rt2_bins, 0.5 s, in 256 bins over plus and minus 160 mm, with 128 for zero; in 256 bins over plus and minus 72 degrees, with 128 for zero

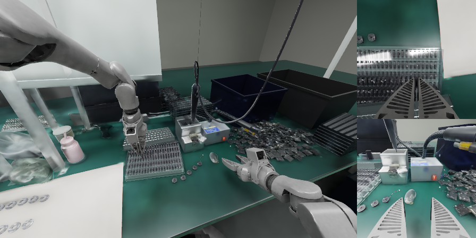R 368 -230 92, 84 22 -50, 26 -97 0, 67. L 409 221 106, 5 1 -100, -15 99 0, 6. Base. Camera -115 24 640, 84 0 -55, 0 -100 0

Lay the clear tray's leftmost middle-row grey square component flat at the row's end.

0 128 128 128 128 128 128 110 63 70 133 108 125 130 254 128 128 128
